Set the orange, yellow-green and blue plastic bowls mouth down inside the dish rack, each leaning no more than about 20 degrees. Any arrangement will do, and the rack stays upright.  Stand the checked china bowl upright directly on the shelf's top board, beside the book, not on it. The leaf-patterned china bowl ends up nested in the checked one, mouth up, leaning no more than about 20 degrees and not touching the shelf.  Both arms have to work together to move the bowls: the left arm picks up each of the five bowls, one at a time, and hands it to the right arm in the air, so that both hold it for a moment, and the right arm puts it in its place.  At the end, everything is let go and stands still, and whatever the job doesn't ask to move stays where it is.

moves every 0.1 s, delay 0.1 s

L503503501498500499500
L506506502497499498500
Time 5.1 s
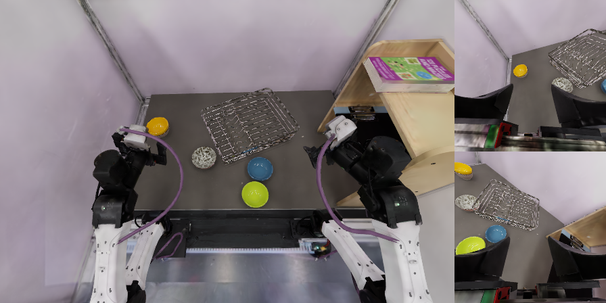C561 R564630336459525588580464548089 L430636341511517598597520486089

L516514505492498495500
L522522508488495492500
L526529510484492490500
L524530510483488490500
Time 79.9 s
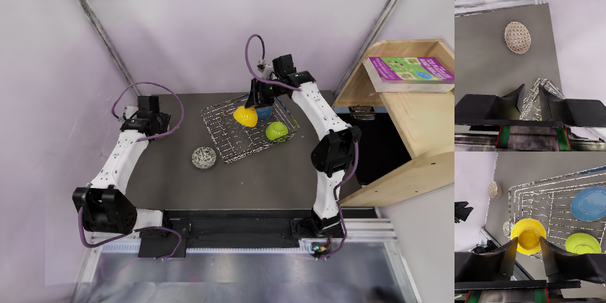C561 R519659396437567541578547542052 L424663380466568565533444576031

R526512514516500481490 L458527509489485510500
R525512513515500482490 L459525508490485510500
R523511514516499481490 L458527507489485511500
R521512513516499482490 L458527506489485511500
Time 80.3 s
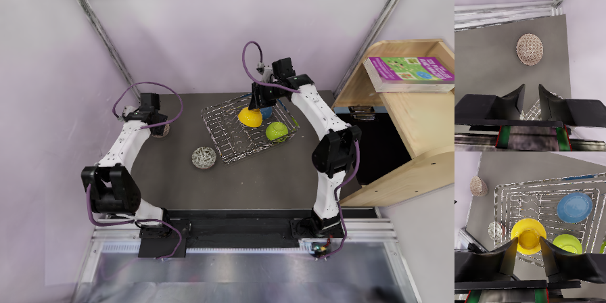C561 R523664400446569547582533547052 L415673383455573552528456586031

R520512512515499482490 L459525506490485510500
R516506508513499485490 L467517503493488509500
R512503507512499487490 L470514500494489508500
R510502506511499488490 L474510500495490508500
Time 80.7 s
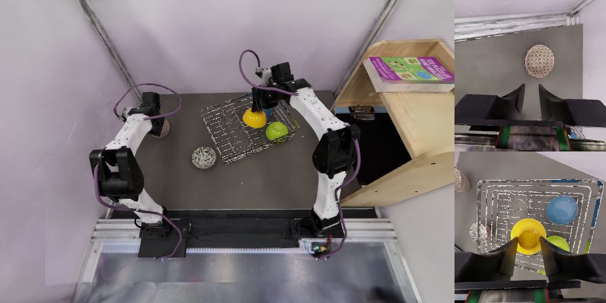C561 R526668402453571552584520550052 L408681385447575540523467592031

R509502505510499488490 L473510501496490508500
R509501504509499489490 L474511500496490507500
R509501503508500490490 L477510498496491507500
R509502502507500491490 L479506499497492506500
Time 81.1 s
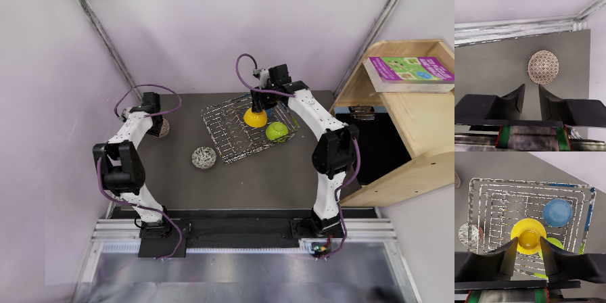C561 R526670404456571555584513552052 L404685386443575534520472594031

R509502501507500491490 L480505499497492506500
R508501501507500491490 L480505499497492506500
R507500501507500491490 L480506498497492506500
R507498501507500492490 L481506497497493506500
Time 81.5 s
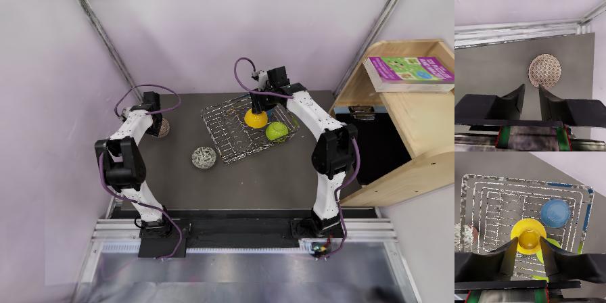C561 R527672404458571556585508553052 L402686387441575531518475595031

R508497500506500493490 L483504496498493505500
R509497500505500494490 L484501497499494505500
R509496499504501494490 L486499497500495505500
R508495499504501494490 L487499497500495505500
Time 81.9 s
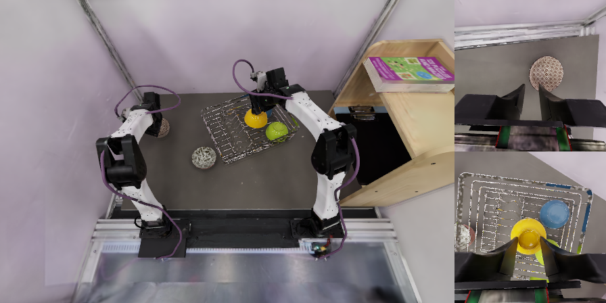C561 R527673405459571557584506553052 L401687387440575529517476596031

R508495499504501494490 L487499497500495505500
R508495499504501495490 L487499497500495505500
R507495498504500496490 L489500497500496504500
R505496498503500497490 L492501498500497503500
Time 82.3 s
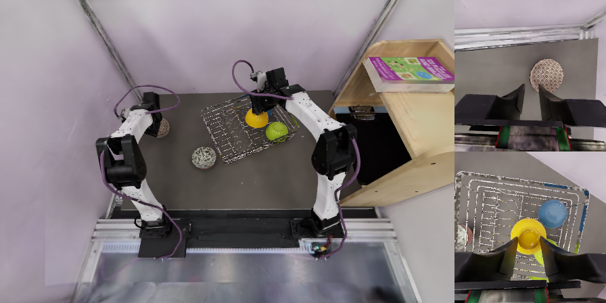C561 R528672404461571558585503553052 L399687387437573528515476596031

R502498500 L496501499
hold
R499503501
R499504500
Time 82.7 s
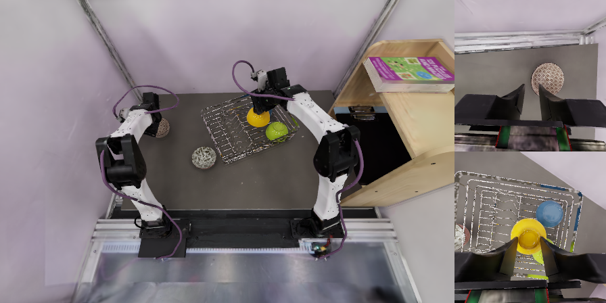C561 R529670405462570560585500553052 L398687386435572526513477596031

R500504500
R500504500
R500504500
R500503500
R500503500
R500503500 L501502499
R500503500 L501502499
R500503500 L501502499
R500503500 L501502499
R500503500 L501502499
R500503500 L501502499
R500503500 L501502499
R500503500
R500503500
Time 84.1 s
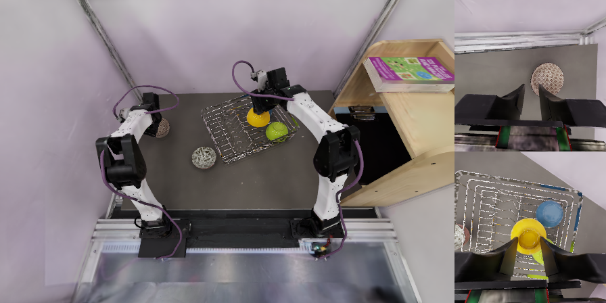C561 R529670405462570560585500553052 L398687387435572526513476596031

R500503500
R500502500
R500506500 L501503501
R499509501 L500507501
R498518502 L500515502
R497523503501500500490 L499523504
R496530505502499500490 L499527506
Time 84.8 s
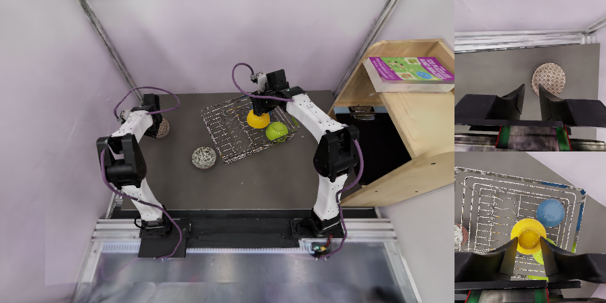C561 R529675404462571560585500553052 L398691386435572526513477596031

R496530505 L499525508
R495523507504499501490 L499518508
R495516507504499501490 L499511508
R495512507504499501490 L499506507
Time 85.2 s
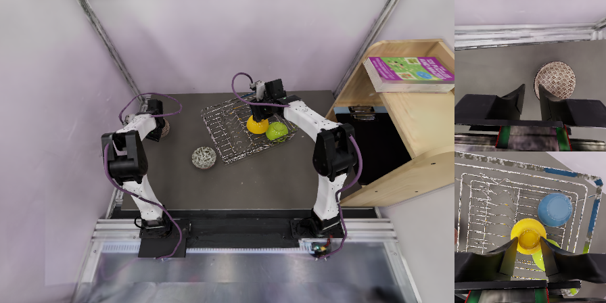C561 R529684404462571559585500553052 L398699387435572525513478597031

R496510506503499501490 L499505506
R496511505 L499505504
R497509503 L499505503
R497508503 L500504502
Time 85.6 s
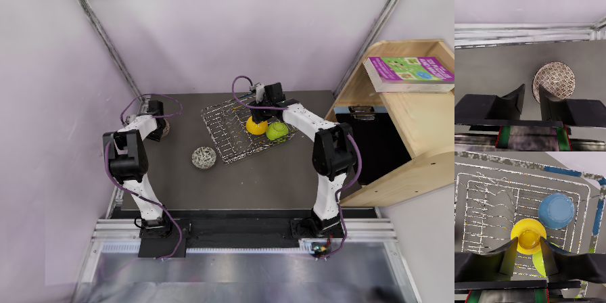C561 R528687405462570561585500553052 L397700389435572526513477596031

R497508502 L500503502
R498510502 L500503501
R498510501 L500502501
R498509501
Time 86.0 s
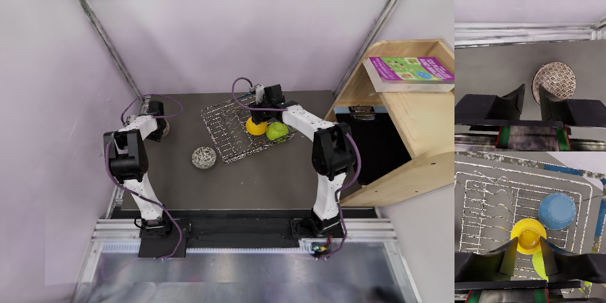C561 R528689405462569561585500553052 L397701389435572526513476596031

R498507501
R498505501
R498504501
R498504501
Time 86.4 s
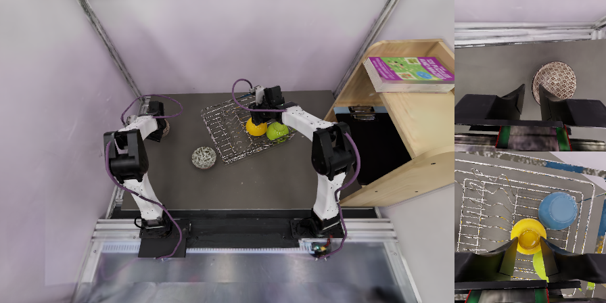C561 R528690405462569561585500553052 L397701389436572526513476596031

R498504501
R498503500
R499502500
hold
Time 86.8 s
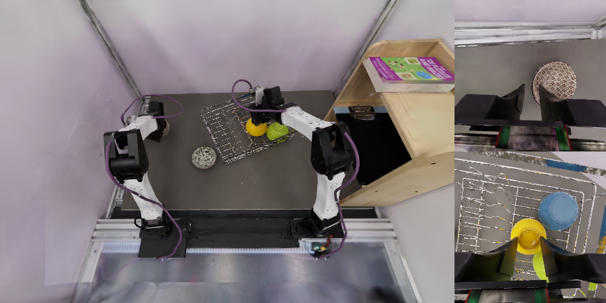C561 R528691405462569561585500553052 L398701389436572527513476596031

hold
R499500500500500500515 L499500501500500500469
R499500500500500500515 L499500500500500500469
R499500500500500500514 L500500500499500500481
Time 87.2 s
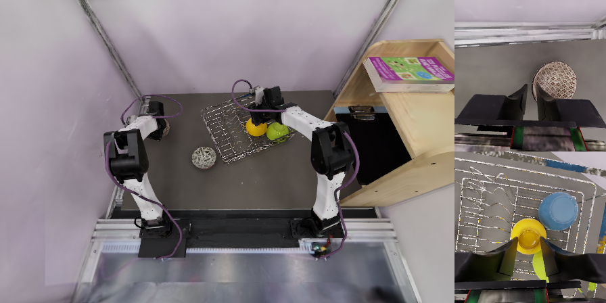C561 R528690406462569561584499554065 L397701389436572527513476596005

L500500499
R500501498
R500501498
R500501498
R501498498 L501496498
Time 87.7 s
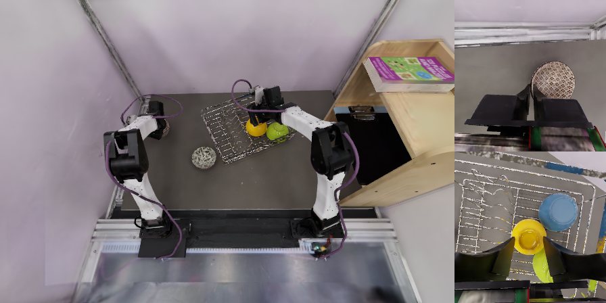C561 R528690406461569562584499554066 L397701390436572527513476596005

R501495498 L501492497
R502488497 L503480496
R502479496 L506469495
R502467494501499500500 L513454494500503500496
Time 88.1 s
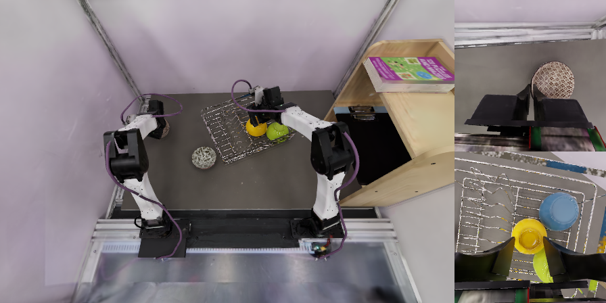C561 R528691404462570560584500554066 L397700389436573525513479597005

R501455493503498501500 L519440494502505499496
R500449490505496502500 L526432496505509499497
R500444488506494503500 L531425502509512499497
R498443487508493504500 L532426505511513500497
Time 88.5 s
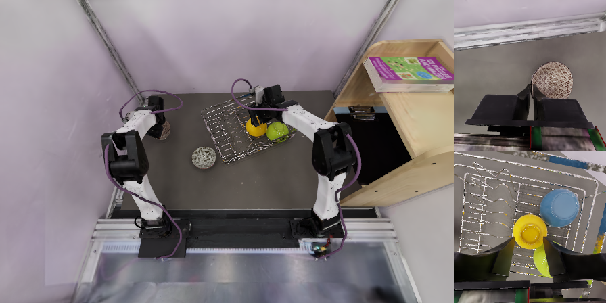C561 R528686402461571558583500556066 L403691385439576523519486597004

R498447485508492504500 L534432504510515499497
R498453483507491504500 L536439503508516499497
R499460480506490503500 L537443501508517498497
R500467476505490503500 L540443501509518498497
